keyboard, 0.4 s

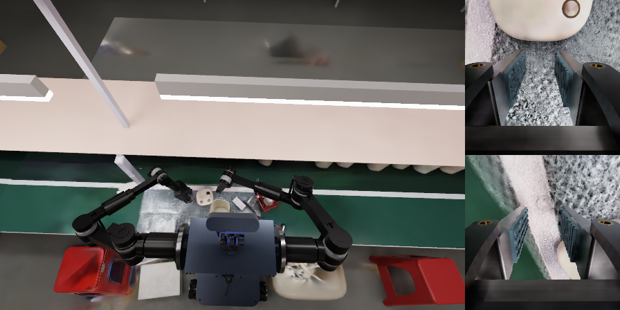R -66 1394 510, -23 97 7, -29 0 -96, 31. L -241 1377 438, 25 97 5, 18 0 -98, 29. Camera 1422, 2 88 48, 100 -2 0

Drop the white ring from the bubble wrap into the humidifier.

R> f4 s1 z2
